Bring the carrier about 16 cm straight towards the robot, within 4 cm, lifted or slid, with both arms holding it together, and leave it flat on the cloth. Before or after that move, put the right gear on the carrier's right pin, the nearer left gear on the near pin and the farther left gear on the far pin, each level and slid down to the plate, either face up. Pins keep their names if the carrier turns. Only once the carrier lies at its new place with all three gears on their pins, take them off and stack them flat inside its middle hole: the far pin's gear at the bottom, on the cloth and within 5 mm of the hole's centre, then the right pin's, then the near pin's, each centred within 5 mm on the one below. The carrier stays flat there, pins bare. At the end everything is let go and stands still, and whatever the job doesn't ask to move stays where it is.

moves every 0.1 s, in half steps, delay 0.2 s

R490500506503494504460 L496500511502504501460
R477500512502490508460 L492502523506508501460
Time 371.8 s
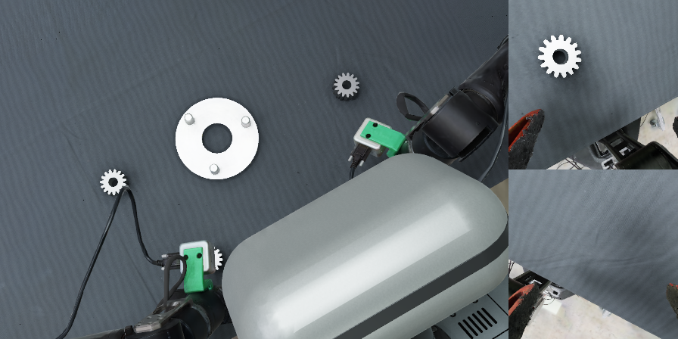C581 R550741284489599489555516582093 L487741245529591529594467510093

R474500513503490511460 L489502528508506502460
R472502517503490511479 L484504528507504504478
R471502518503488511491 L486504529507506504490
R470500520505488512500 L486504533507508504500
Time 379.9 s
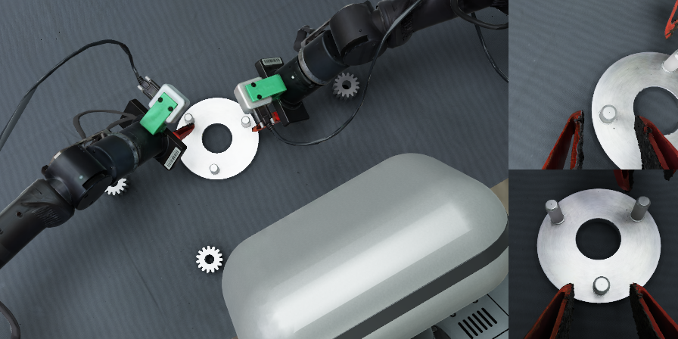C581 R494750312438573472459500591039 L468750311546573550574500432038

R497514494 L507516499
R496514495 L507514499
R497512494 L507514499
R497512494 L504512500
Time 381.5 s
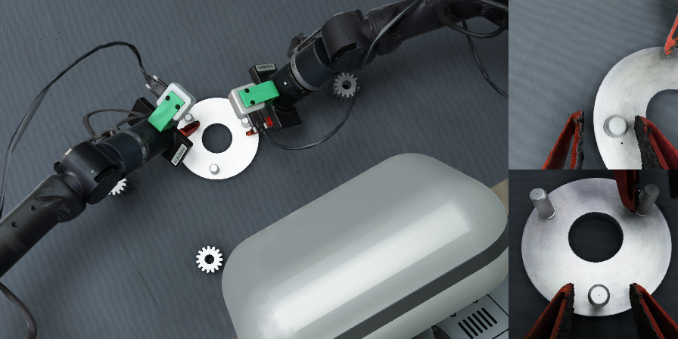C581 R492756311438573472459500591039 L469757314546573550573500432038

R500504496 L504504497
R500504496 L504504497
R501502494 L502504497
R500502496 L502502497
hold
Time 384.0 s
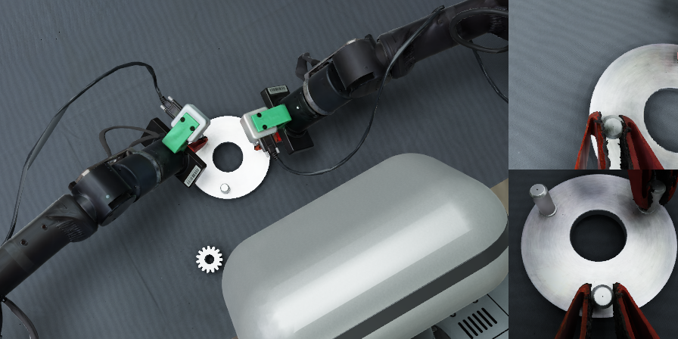C581 R497756302438574473459499591015 L475756305547574549573499431014

R512494470 L517494473
R514492471 L519494474
R513492473 L517494477
R513494473 L517494477
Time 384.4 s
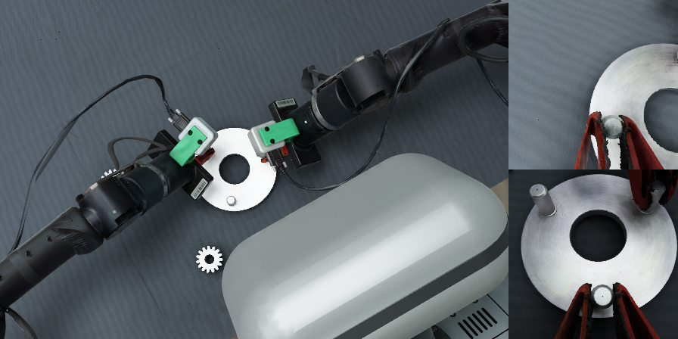C581 R500756297438574474461500592015 L478756300547574548572499430014

R512494470499502502490 L518494476501504498490
R513494468 L519494474
R514494471497502501490 L519496474
R514494471 L519494474
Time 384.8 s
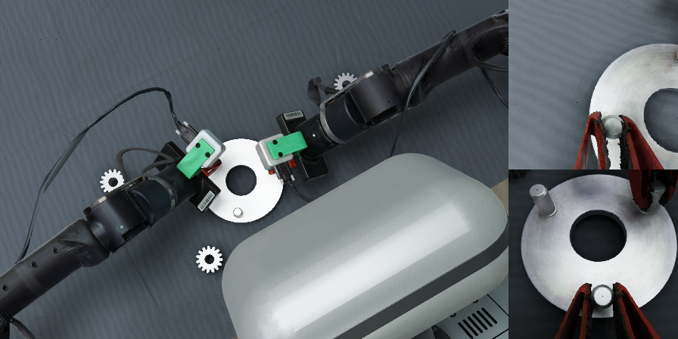C581 R503756292438574475462500592015 L481756295548574548571499430014

R515494469 L519494474501504498490
R512494470497502501490 L518496476
R510494474 L517496477
R511494476499502502490 L514496478
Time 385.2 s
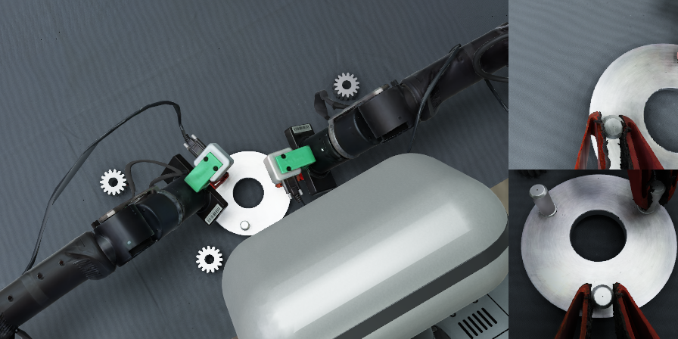C581 R506756287438574475462500593015 L484756290549574547570499429014

R510494478 L515496481
R510494478 L514496483
R507494479 L511496483
R505494482 L511496485500502500490
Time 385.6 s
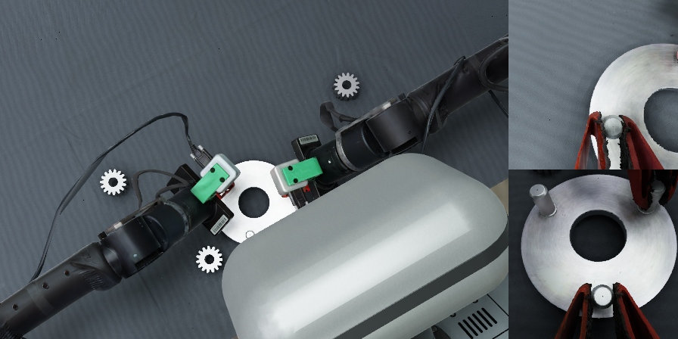C581 R508756283437574476463499593015 L486756286549574547570500428014

R504494484 L510496487
R505494487499502502490 L509496489
R505494487 L509496491
R503494486 L509496489
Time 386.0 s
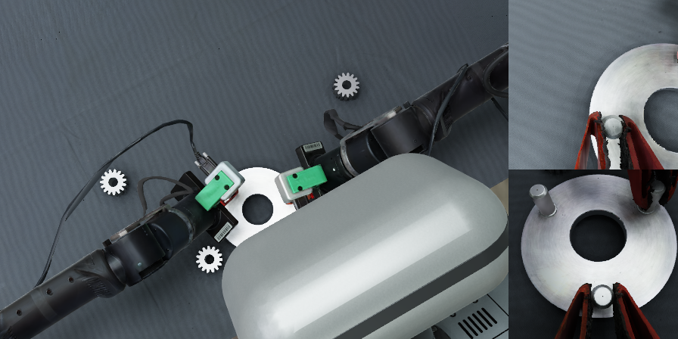C581 R509756280437574476464499593015 L487756284549574547569500428014

R502494488 L508496490
R503496490 L507496492
R502496492 L505496496
R502496492 L505496496
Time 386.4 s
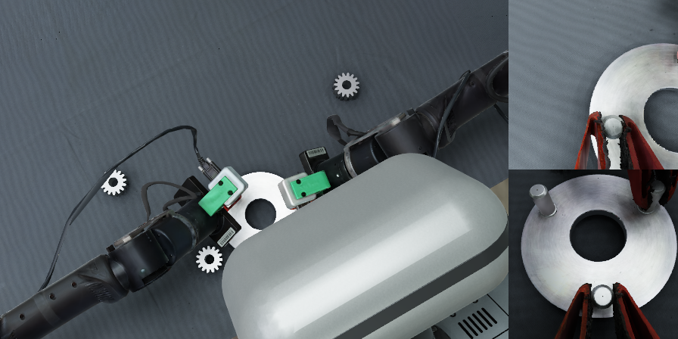C581 R510756278437574476464499593015 L488756282549574547569500428014

R502496492 L506498494
R502498492 L506500494501502498490
R501498489 L506500494
R500498491 L507500495
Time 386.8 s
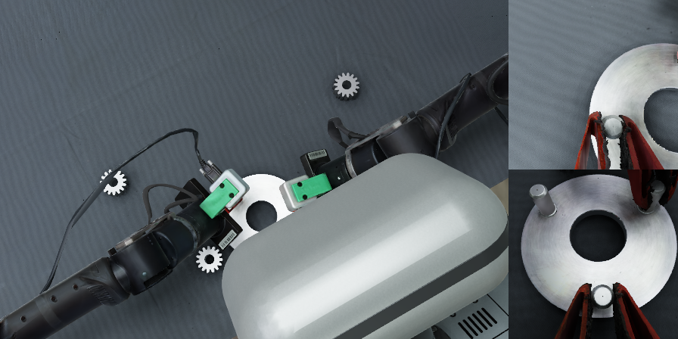C581 R511756277437574476464499593015 L489757281549574547569500428014

R502498492497502501490 L507498495
R503500490 L507500492
R504500489 L508502490
R503500490 L508504490
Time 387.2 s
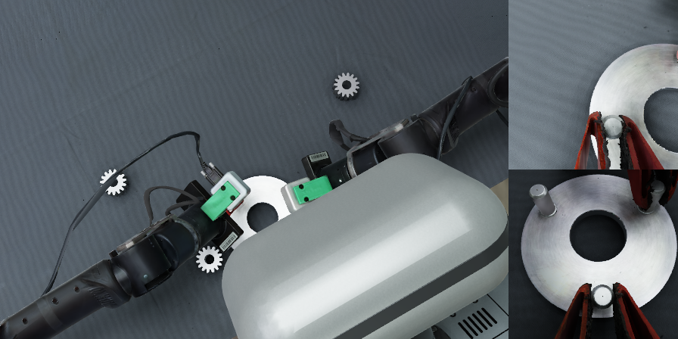C581 R511756277437574477464499593015 L489757280549573547569500427014

R504500493 L506502494
R503500495 L505502496
R502500497 L505502496
R502500497 L503502495
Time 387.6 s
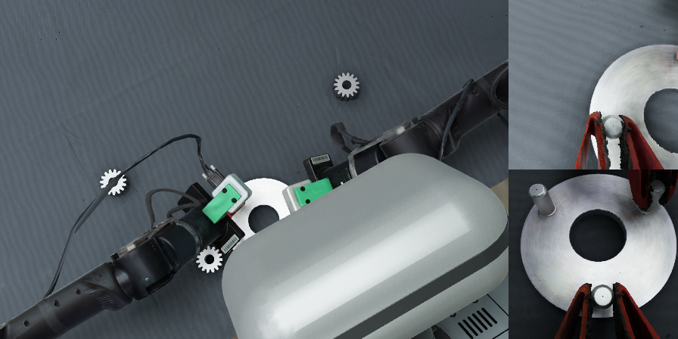C581 R512757276436574477465499594015 L490757280549573547569500427014

R502500497 L502502497
L502502497
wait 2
R501500498500500500540 L501502498500502500540
R500500500500500500540 L501502498500502500540
R499500502500500500538 L500500500500500500537
R498498503502500501518 L497496505500500500517
R498500503502500501505 L497496505500500500505
L498496503
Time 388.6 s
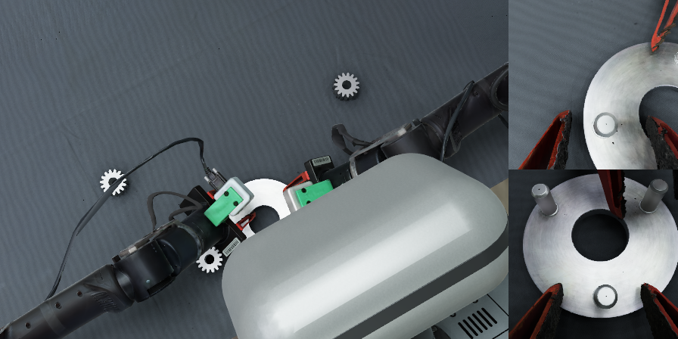C581 R512757275436574476465500594057 L491758279550573546568499427056

L498496503
L498498503
R500488500 L499486502
R500476500 L500476500
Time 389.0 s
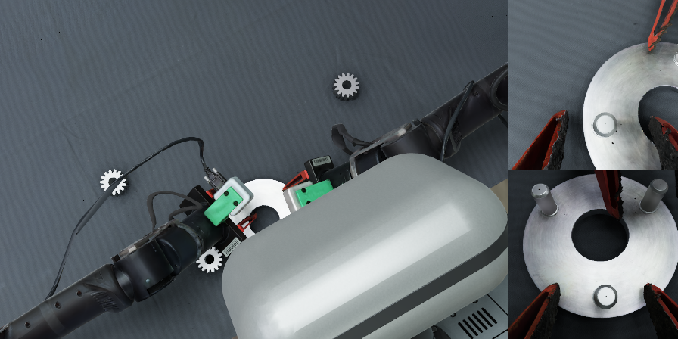C581 R512757275436574476465500594060 L490758279550573546568499427059

R500466500 L500468500
R499474502 L497474501
R505480512 L487480502
R509482521499498497500 L480482503499498502500
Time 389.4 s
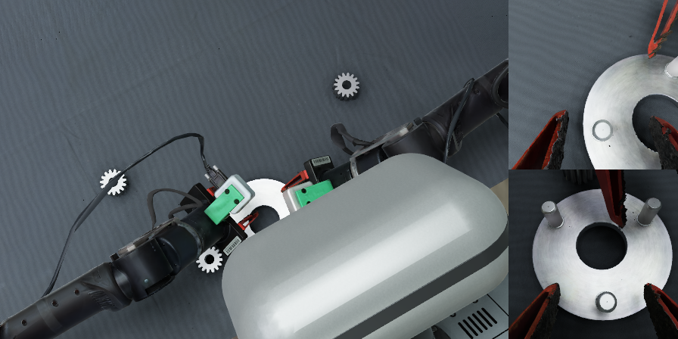C581 R511752274436573476465499594060 L491753279551573546568499427059

R512482527 L475482504
R509480528504496500500 L475482504499496502500
R510486519504496500500 L480488503
R508494523504496500500 L478494502499498502500
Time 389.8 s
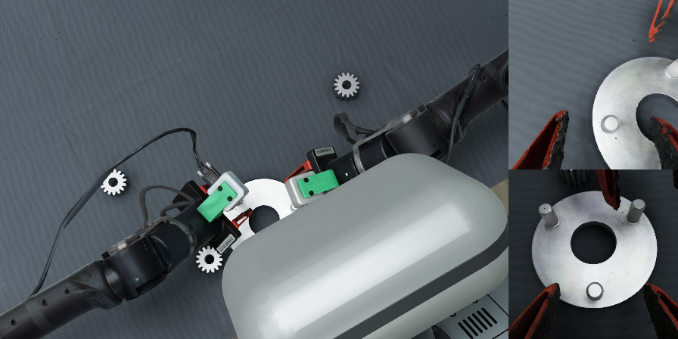C581 R513749278437574475464501593060 L488749280550573546569499427059

R511498525503494499500 L474500502498498503500
R514500533504494497500 L468502505498496503500
R513504539506496497500 L468500505
R513504539505496498500 L465502506498496503500
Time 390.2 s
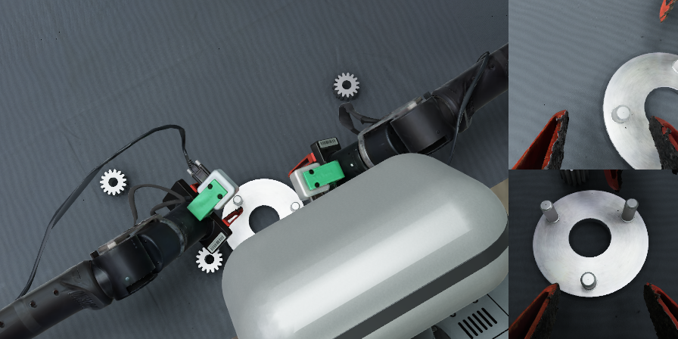C581 R515747280438574473462502592060 L485749280549574546569499428059

R514504537505496498500 L463502505498494503500
R515504538504496497500 L466502504
R509502525 L476502503
R509502528505498498500 L475502504496496503500
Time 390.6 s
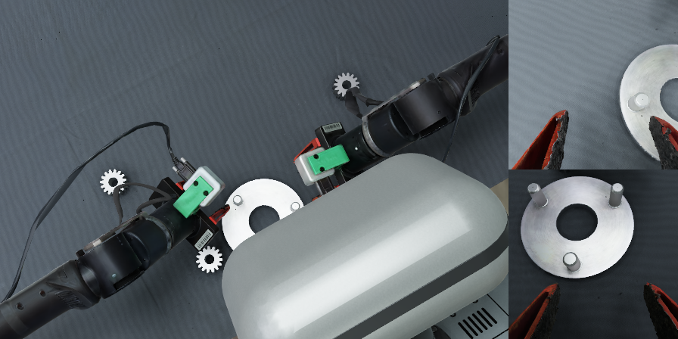C581 R517747286440575472459501591060 L479748281547575547571499430059

R511502529505496498500 L473502503
R514504537504496497500 L468502505499496502500
R513504539504496497500 L465502506498494503500
R513502539505496498500 L466502504
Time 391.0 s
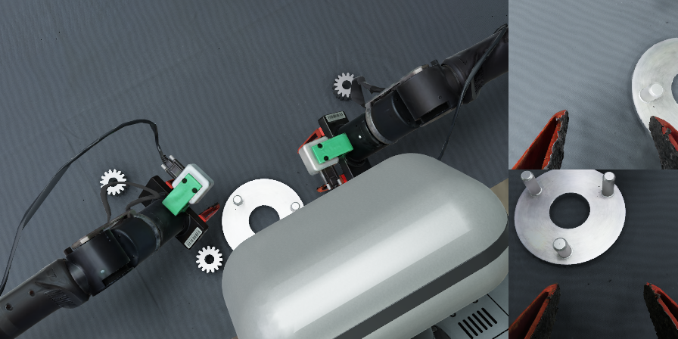C581 R519748290441576472457501590060 L475749281546576546572499430059

R512502536504496500500 L468502505499496502500
R514502537503496499500 L465502506
R509502528 L476502503498498503500
R509502528505498498500 L475502504498496503500
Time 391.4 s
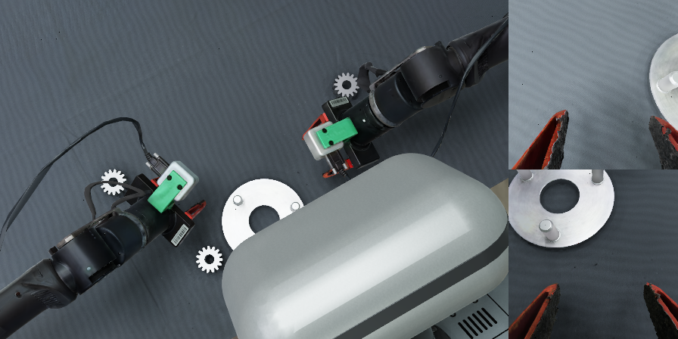C581 R521748296443577470455501589060 L470749282544577547573499432059

R511502529505494498500 L473502503
R512502536504496497500 L466502504497496501500
R513502539504496497500 L464502503496494503500
R514502537504496500500 L468500505
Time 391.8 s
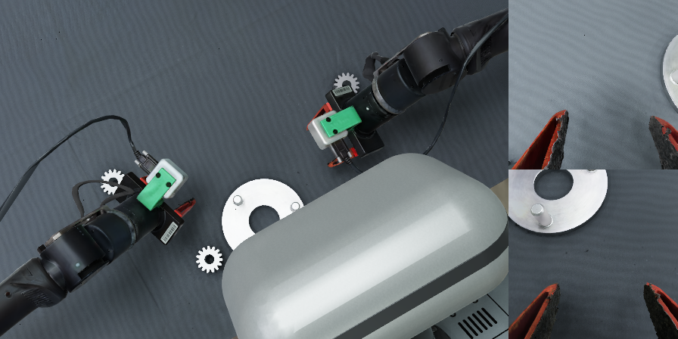C581 R523748300445578470453501588060 L466749283543577546574499433059

R514502537504496500500 L468500505498496503500
R515502536504496497500 L465502506
R508500527 L476502503
R508500527 L476502503499496502500
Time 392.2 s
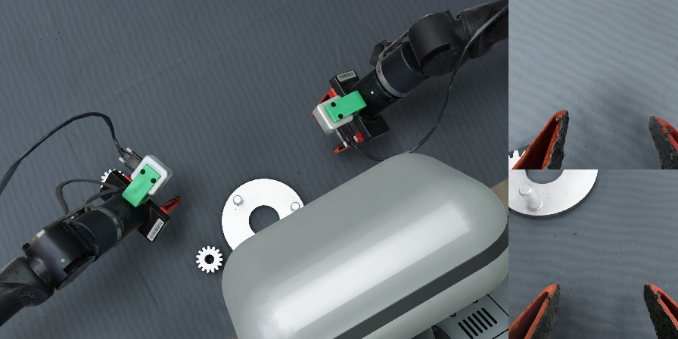C581 R525748306446578469451501587060 L460749284541579546576499435059

R513502530503494499500 L473500503
R516502537504494497500 L468500505497496501500
R514502537504496497500 L466502504496494503500
R513502535504496497500 L468500505
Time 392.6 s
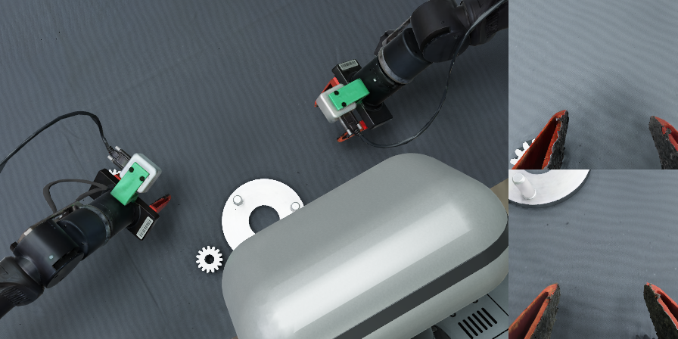C581 R526748310447579468449501586060 L456750284540579546577499436059

R514502533 L470500504
R513502530505496498500 L473502503499496502500
R512502527505496498500 L476502503
R506500517 L483500502
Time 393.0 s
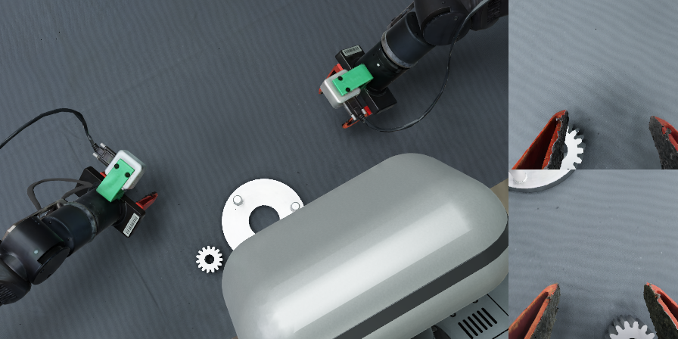C581 R528748315449580468447501585060 L451750285538580546578499437059

R506502517 L485502503499496502500
R508504518 L485504503
R509506521503496499500 L484506500
R508506518 L484506500
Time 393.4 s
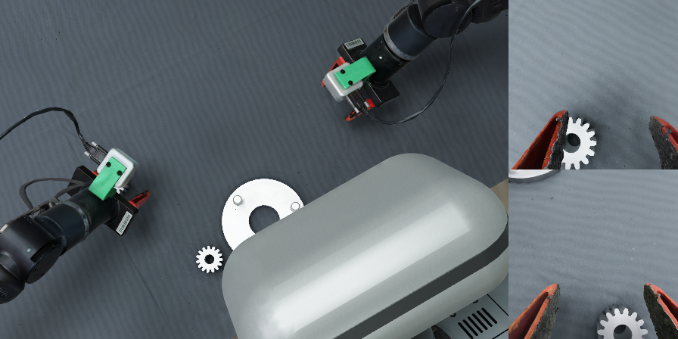C581 R529749318450580468447500585060 L448750286537581546579499439059

R506504517 L484506500
R506504515 L486504501497498501500
R506504515503496499500 L488504500
R506504515 L490502501
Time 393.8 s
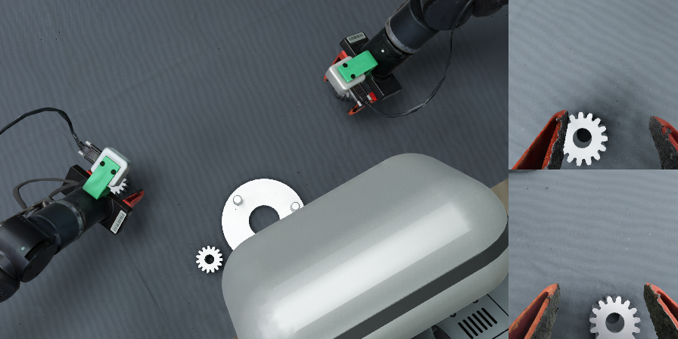C581 R531750321450581468446500584060 L445751286536581546579499439059

R504502514 L491504500
R503502511 L491504500
R504502509 L491504500499498502500
R505504512503496499500 L491504500
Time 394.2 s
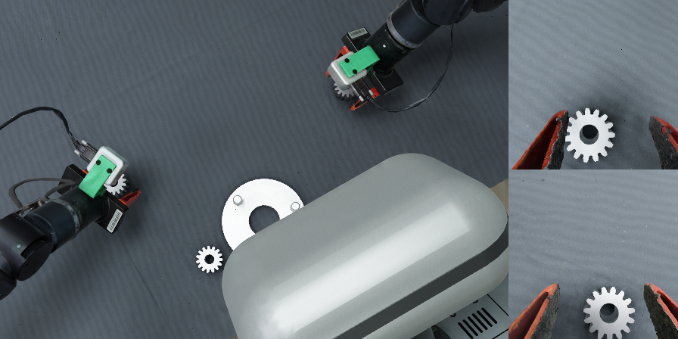C581 R532750322451581468446501584060 L444751286536581546579499439059

R505504512 L491504500
R503502511 L488504500
R503502511 L488504500
R505502512 L491504500498498499500
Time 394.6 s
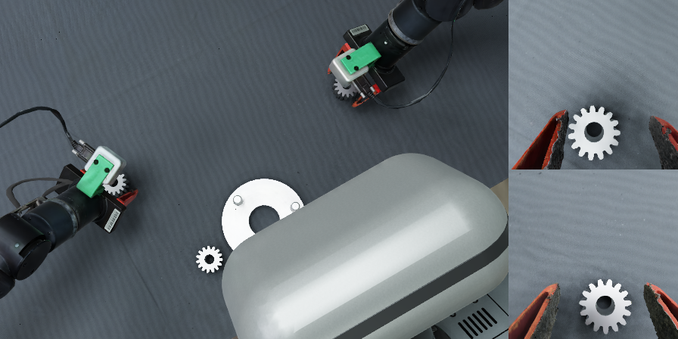C581 R532751324452581468445501584060 L443752287535581546580500440059

R505502512503496499500 L491502500
R503502511 L491502500499498502500
R502502508 L491502500
R500502504 L496502500
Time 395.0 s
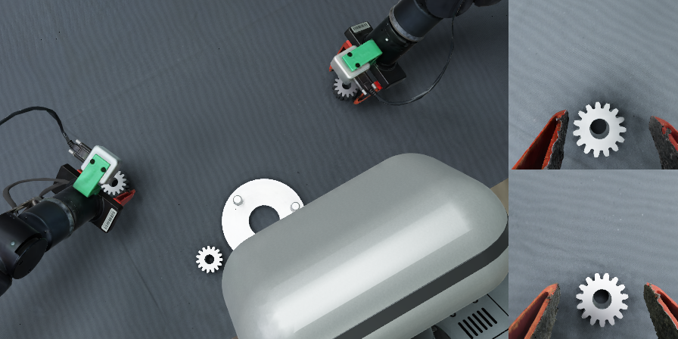C581 R533751325452582468445501583060 L442753287535582546580499440059

L496500500
L496500500
L496500500
L496502500
hold
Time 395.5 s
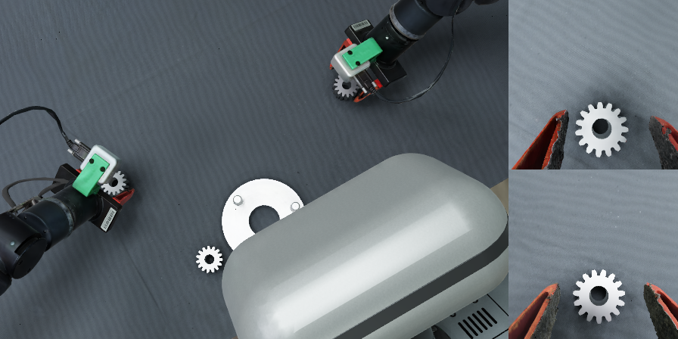C581 R533751326452582468445500583060 L441752287535582546580499440059

hold
hold
hold
R501504498 L500504500
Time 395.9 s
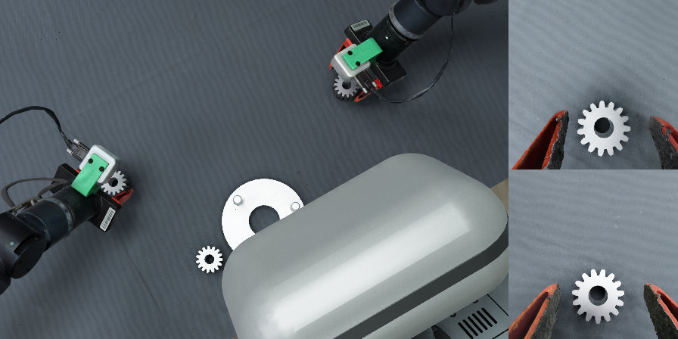C581 R533752326452582468444500583060 L441753287535582546580500441059

R503508499 L498508499
R503512499 L498510499
R501514498 L501510498
R500512496 L504510497
R500510496 L505510498
R502510497 L505510498
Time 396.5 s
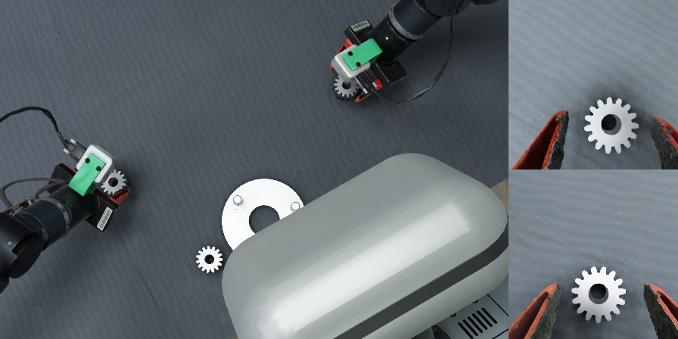C581 R534753326453582468444500583060 L439754287534582546581500441059

R502512497 L504510497
R502512497 L504510497
R501510498 L504510497
R501510498 L504510497
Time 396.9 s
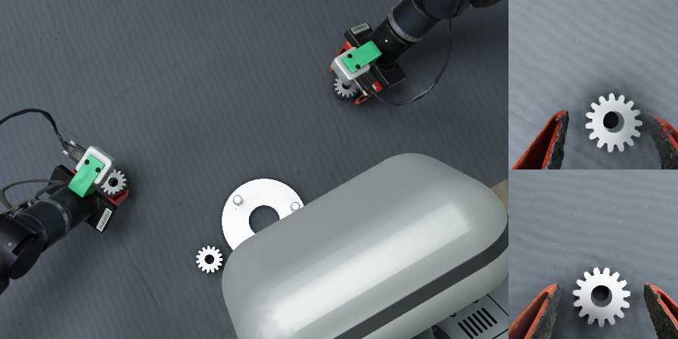C581 R534754326453582467444500583060 L439755287533582546581500441059

R501510498 L504508500
R502512497 L504508500
R502512497 L507508499
R502512497 L507510499
